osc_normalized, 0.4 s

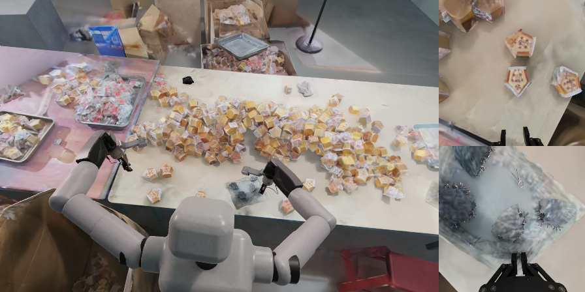R 451 -247 12, 0 0 -100, 90 -44 0, 6. L 456 482 146, 5 -10 -99, -88 -48 1, 29. Camera -116 -28 1276, 56 3 -83, 9 -100 2

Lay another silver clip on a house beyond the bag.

[-0.034, -0.047, 0.118, -0.015, 0.008, -0.066, 1.00, 0.000, 0.000, 0.000, 0.000, 0.000, 0.000, 0.14]
